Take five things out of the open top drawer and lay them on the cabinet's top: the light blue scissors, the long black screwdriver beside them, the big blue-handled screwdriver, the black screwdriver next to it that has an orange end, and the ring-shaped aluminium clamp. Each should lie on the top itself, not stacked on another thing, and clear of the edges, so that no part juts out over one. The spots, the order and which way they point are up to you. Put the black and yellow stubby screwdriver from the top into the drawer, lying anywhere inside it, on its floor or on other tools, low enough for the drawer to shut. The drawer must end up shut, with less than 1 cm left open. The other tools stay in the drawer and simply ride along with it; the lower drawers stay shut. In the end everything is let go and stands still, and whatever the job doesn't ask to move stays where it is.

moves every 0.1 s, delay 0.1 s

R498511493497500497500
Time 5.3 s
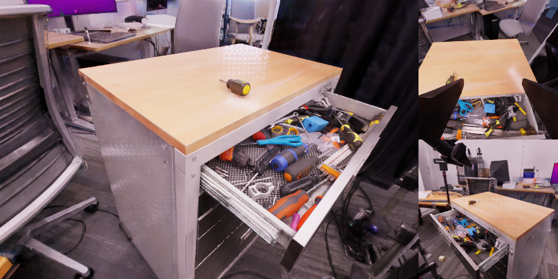C534 R583481382448560560576500566087

R496523486494499495500
R495540476490499491490
R493550470487499488490
R492556466486499487493
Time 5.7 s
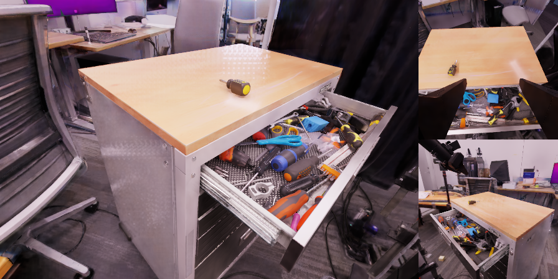C534 R581492375453571553574499567076

R492556466486499487500
R492557465486499487490
R492557465485499486500
R492557465485499486490
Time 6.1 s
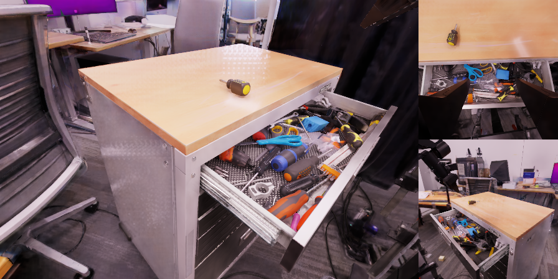C534 R578514361467587537573499568065

R492557465486499487500
R491557464486498487490
R491556464485498487500
R492554466485499487491
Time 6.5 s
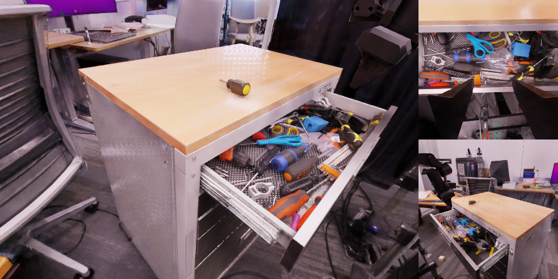C534 R576537347485597518572498570053

R492552468486499487500
R494538476490499491494
R496525484494499494500
R498511493497500498500
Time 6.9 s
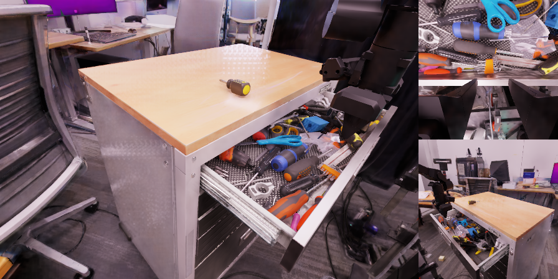C534 R573553336499600502571499571046

R500504497
hold
hold
hold
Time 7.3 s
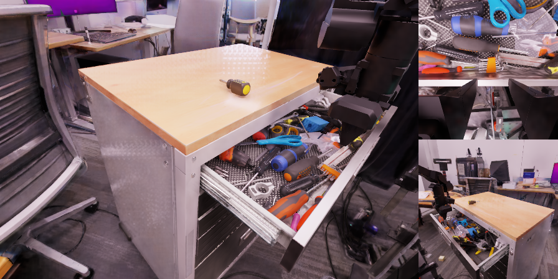C534 R573556334501600500571499571046

R499512500
R500525500
R501537500
R501540500
R505529496
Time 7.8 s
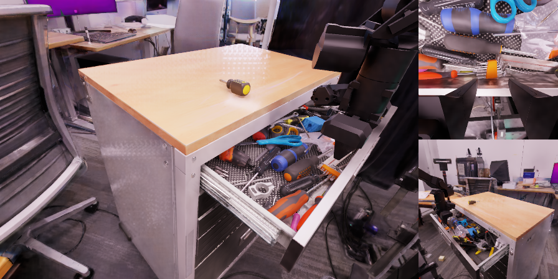C534 R573567334501600500571500571046

R508515492
R514506486
R519503482
R523502477
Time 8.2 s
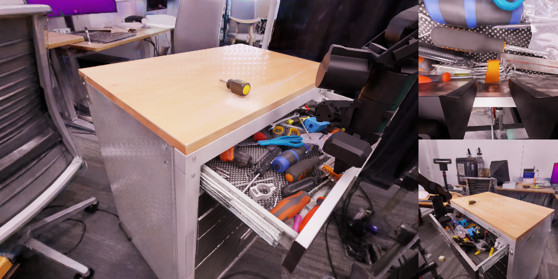C534 R575572332499600502571500571046

R526503474
R522503478
R517502484
R513501488
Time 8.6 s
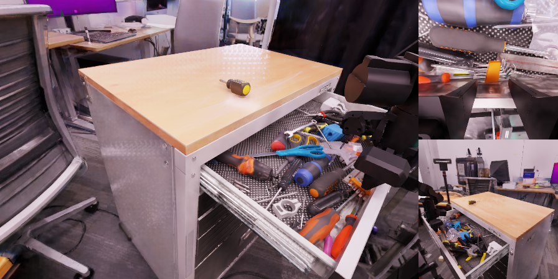C534 R584573323500600501571499571046

R511500490
R506500494
R503501497
hold
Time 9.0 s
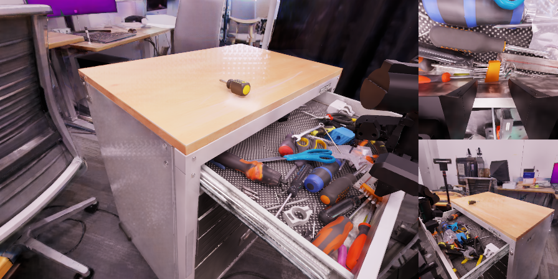C534 R588572319500600501571500571046

hold
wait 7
R499489502
R496478503
R485474500501493502500
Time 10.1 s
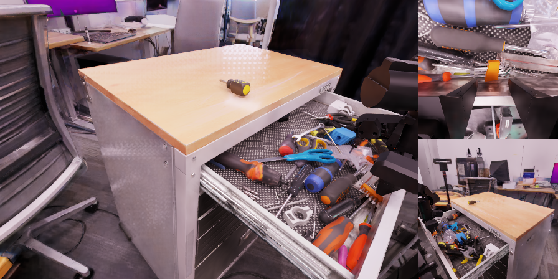C534 R588572319501600500571499571046

R476476497502486504500
R464487491503477507500
R458498487504472509500
R454502484504469510500
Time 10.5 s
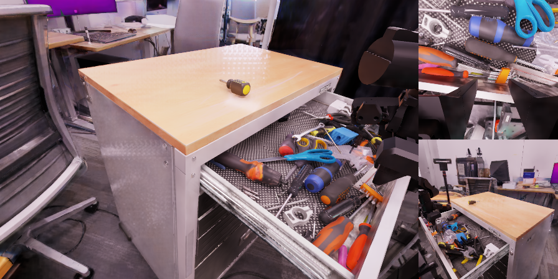C534 R581563318497600501558501581046

R454501484504470510500
R455501485504471510500
R455502485504471509500
R465501488503477507500
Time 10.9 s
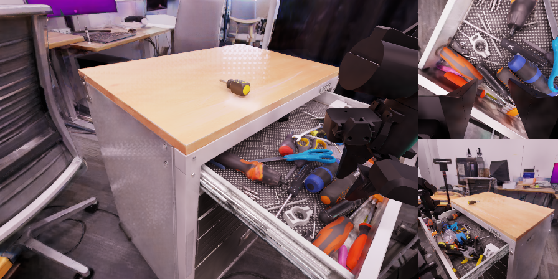C534 R561566311482598501514502599046

R475500492503484506500
R488500496501493503500
R495499499
hold
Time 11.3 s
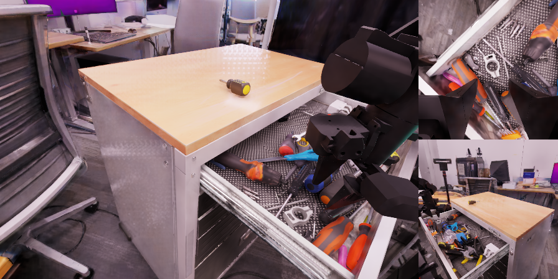C534 R553567309476597499494500600046

R499498501
R498498501
hold
hold
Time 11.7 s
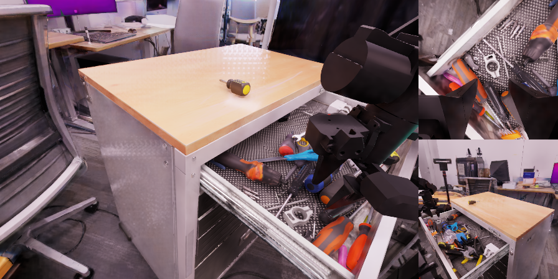C534 R553566309476597499494500600046

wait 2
R495508500501490497500
R489516499502479494500
R487520499502477494495
R490521499501481495495
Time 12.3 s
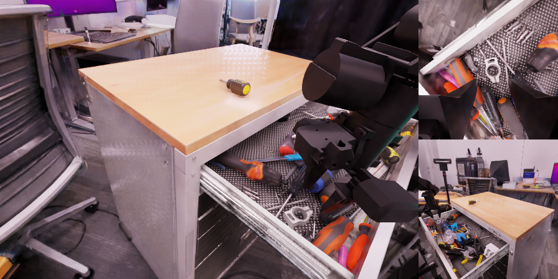C534 R550570309481598496477499597044

R494519500500491497500
R497518499500497499500
R499516500
R500515500
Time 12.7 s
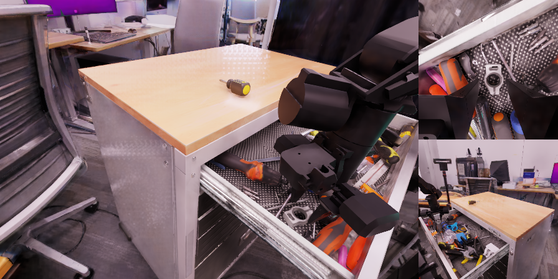C534 R548578309485599494466500594040

R500509500500500500460
R500503500500500500460
R501500500500500500475
R501500500500500500480
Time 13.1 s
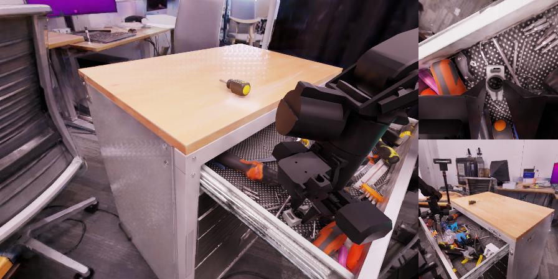C534 R548581309485599494466500594020

R500501500500500500480
R500501500500500500480
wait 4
R500488500
R500476500
R495465505500499501490
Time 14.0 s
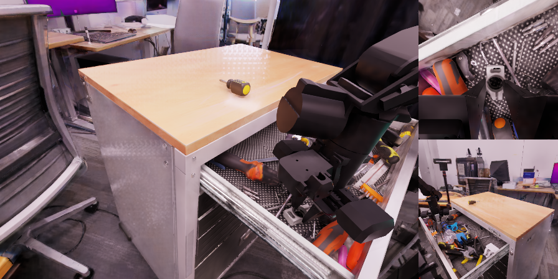C534 R548580309485599494466500594020

R491461511501499503490
R482455522502498506490
R477452530503497507490
R471452537504497508490
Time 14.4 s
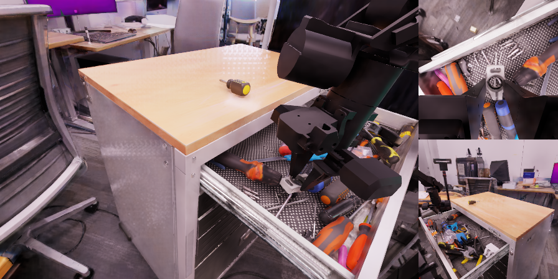C534 R543562315480598495464497593020

R469455539504497508490
R466464543504496509490
R464471546504496509490
R463482547503497508490
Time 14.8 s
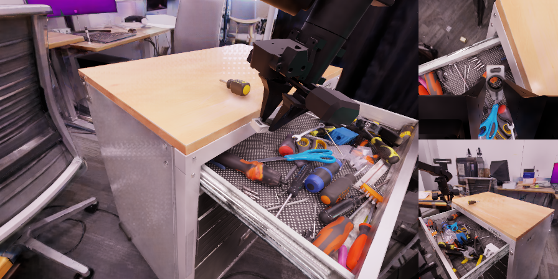C534 R529547332469595500460487591020

R463489546503497508490
R472496535502497506490
R481498524502498504490
R491499510
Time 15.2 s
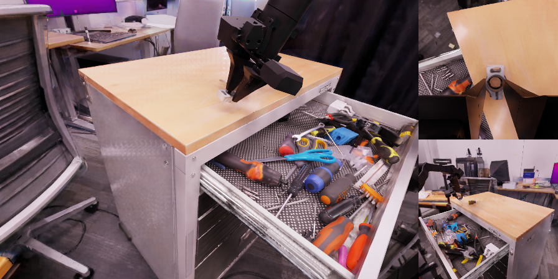C534 R517544347460592501458481589020

R498499502
hold
hold
hold
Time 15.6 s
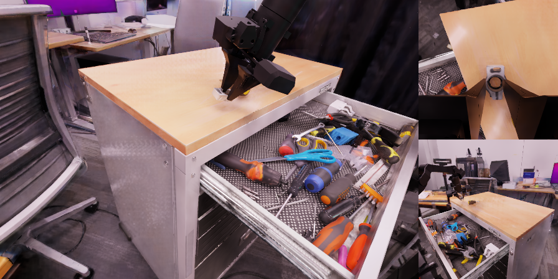C534 R515544350459591501458480589020

hold
R500506500
R500512502
R501515501
R501514501
R501508500500500500525
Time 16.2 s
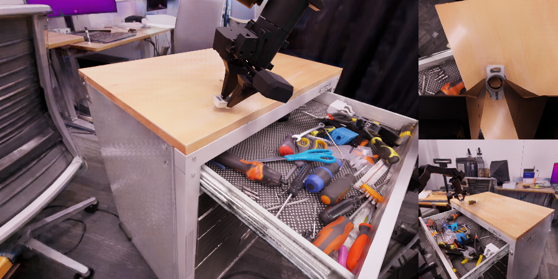C534 R515548350459591502458480589020

R500502500500500500525
R500501500500500499523
hold
hold
